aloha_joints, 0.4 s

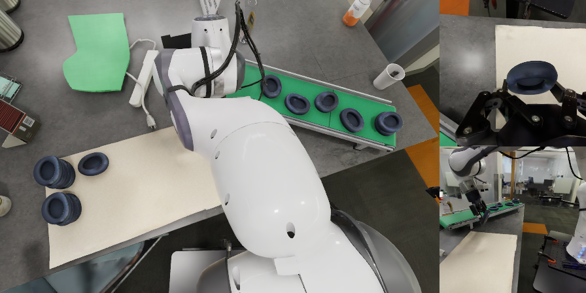R joints 30 32 -19 -90 10 95 -12, 548 156 147, -43 -8 -90, -32 95 6, 77. Camera 291 202 818, 32 -9 -94, -1 -100 9
[0.525, 0.564, -0.326, -1.563, 0.182, 1.656, -0.202, 0.87]

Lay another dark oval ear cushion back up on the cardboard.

[0.540, 0.697, -0.316, -1.441, 0.140, 1.428, -0.140, 0.42]
